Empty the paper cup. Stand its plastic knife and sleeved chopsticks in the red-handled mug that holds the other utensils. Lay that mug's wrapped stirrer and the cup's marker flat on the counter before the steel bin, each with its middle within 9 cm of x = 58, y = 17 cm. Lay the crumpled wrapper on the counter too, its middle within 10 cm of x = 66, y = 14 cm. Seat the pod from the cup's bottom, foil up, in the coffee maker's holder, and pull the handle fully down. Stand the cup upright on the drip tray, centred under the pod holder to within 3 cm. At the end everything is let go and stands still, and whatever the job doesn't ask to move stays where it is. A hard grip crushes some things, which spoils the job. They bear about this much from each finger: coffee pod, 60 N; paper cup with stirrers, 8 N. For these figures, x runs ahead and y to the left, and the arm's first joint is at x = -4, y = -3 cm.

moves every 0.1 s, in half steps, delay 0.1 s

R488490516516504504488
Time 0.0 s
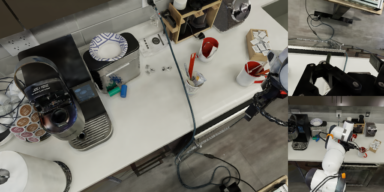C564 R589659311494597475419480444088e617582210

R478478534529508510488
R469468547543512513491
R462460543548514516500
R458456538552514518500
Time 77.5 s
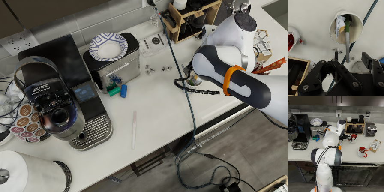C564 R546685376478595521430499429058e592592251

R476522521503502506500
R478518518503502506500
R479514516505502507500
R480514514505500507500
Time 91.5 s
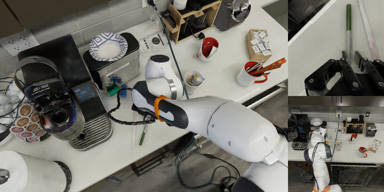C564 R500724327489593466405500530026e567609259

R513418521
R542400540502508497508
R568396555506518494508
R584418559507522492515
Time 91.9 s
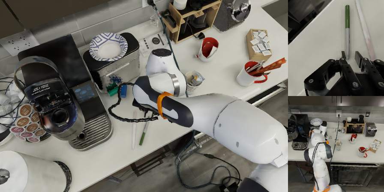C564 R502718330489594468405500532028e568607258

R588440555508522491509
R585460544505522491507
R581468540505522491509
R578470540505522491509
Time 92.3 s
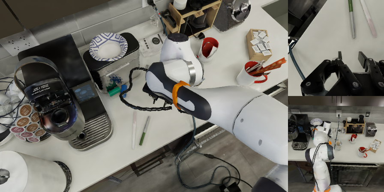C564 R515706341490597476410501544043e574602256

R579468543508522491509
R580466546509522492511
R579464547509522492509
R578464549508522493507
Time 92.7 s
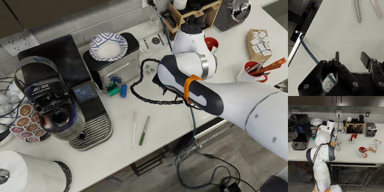C564 R527701348492598482416503554058e578599255

R577466551510522494509
R577466551510522494509
R577468551511522493509
R575466550509522492510
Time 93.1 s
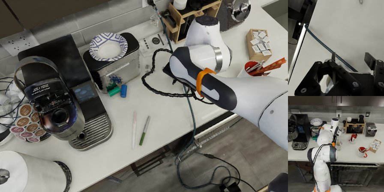C564 R539695356494599488423503564070e581598254

R574466552509522492509
R568468550510520494506
R551474540507514495500
R543478538507512495508
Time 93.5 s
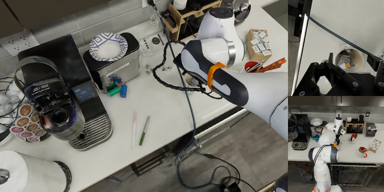C564 R549691362496600493430503571080e584596254

R536480534506510494510
R531482534505510496507
R528482532505508496500
R524484530504506498500
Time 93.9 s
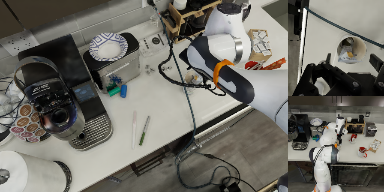C564 R556688366498600497435501576088e585596254

R520488525504506498500
R517490523502504497500
R517490523502504497500
R517490523502504497500
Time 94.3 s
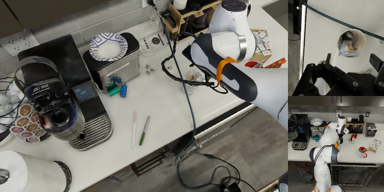C564 R559686368499600498438501578088e586596254

R517490523
R511492520
R507496516
R504498514
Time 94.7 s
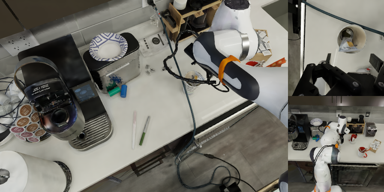C564 R561685370499600499439500579088e586596254

R502498513
R502500513
R502500513
R501500510
R500502507
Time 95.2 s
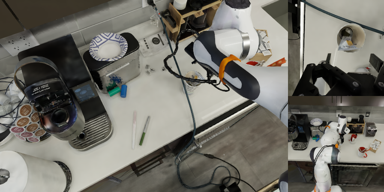C564 R561684371499600500439500579088e586596255

R500504504
R499504502
hold
hold
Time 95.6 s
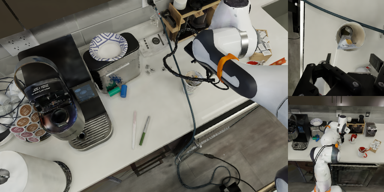C564 R561685372501600500439501579088e586597256

hold
hold
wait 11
R499518497502496501500
R500536496502490501500
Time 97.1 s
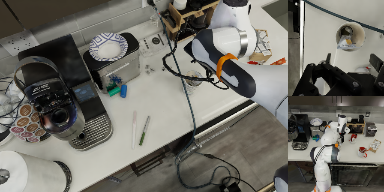C564 R561685372501600499439501579088e585597256

R501544498502488501500
R502548501502492501500
R501544505
R499540509
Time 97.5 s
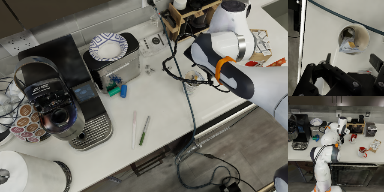C564 R562689370501600498435502576088e585597256

R499532511
R498530512
R497532514
R497534514
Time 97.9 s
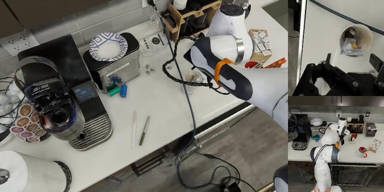C564 R562692370501600498434502575088e585597256

R497536514
R497534514
R497528514
R497522514
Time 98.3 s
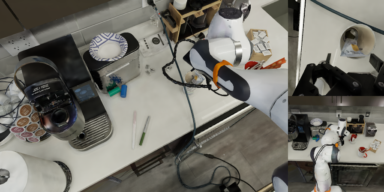C564 R562695370501600498434503575088e585598257

R495518513
R495516513
R496514511
R498510508
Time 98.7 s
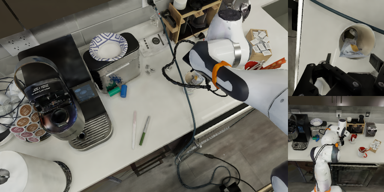C564 R562696370501600499434502575088e585598257

R499504506
hold
hold
R502496501
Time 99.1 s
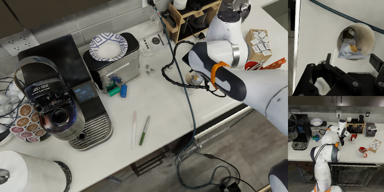C564 R561698371500600499435501576088e584599258

R502496501
R502496501
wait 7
R499500497500500500460
R499500497500500500460
R499500497500500500460
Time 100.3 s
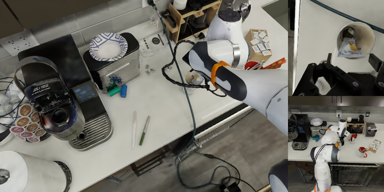C564 R562697372500600500435500576080e584599258

R499500497500500500460
R499500497500500500460
R499500497500500500460
R499500497500500500460
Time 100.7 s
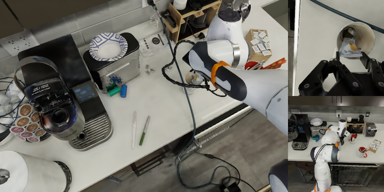C564 R562697372500600500435500576052e584599258

R499500497500500500460
R499500497500500500460
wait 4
R501476498
R501450498
R501416498
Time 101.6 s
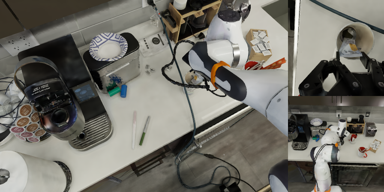C564 R561697372500600500434500576052e584599258

R502392497
R485390494501496498490
R470400492502492497490
R445436487506486494490
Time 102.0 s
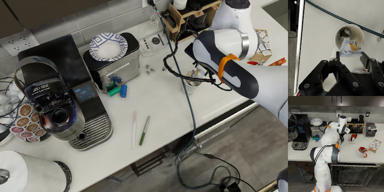C564 R559683371497600501434498575052e586596255

R427470486508482493490
R415496484510480494490
R438504492507484495490
R438508495509484496490
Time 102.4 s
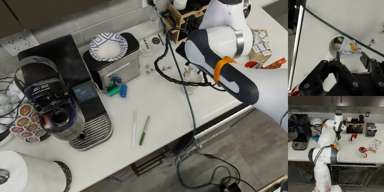C564 R548677369497600503427496568052e585595252

R437508496511482497490
R426510497515478497490
R442508497513482498490
R437510494513482498490
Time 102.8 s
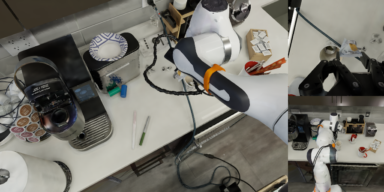C564 R538678367496600506422493563052e583595251

R434508494513480498490
R423508493514478496490
R440506496511482497490
R436508495511482497490
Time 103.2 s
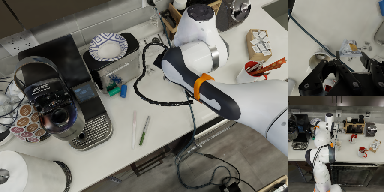C564 R526679364494599511417489554052e581595249

R431512500513480498490
R419514500515476497490
R438514504514482496490
R435522504514480496490
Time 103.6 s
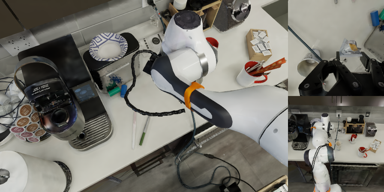C564 R515679362491599515412486545052e579596249

R432528507515478497490
R433530508515478497490
R437550510504482493490
R444568514494486490490
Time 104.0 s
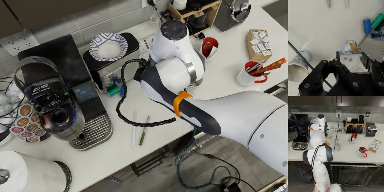C564 R505682360489598518408483536052e575597249

R457586524485492487490
R466594531481496485490
R475584536482498487490
R479576536481498489490
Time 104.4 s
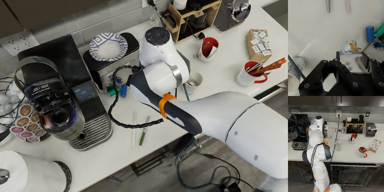C564 R500693360495599512406491533052e569604253

R482564531482498492490
R484554528483498493490
R485546526485498494490
R487532523489500496490
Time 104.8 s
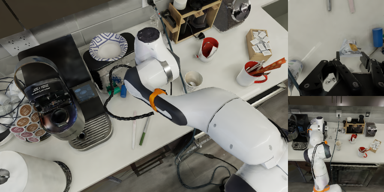C564 R499701362499600505406498533052e565612259

R486528520492500498490
R488526516
R490526513
R493526512
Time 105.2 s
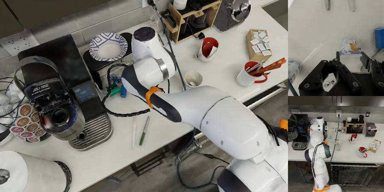C564 R498705363502600501406501533052e562617263

R493526512
R493526512
R493522512
R493516512
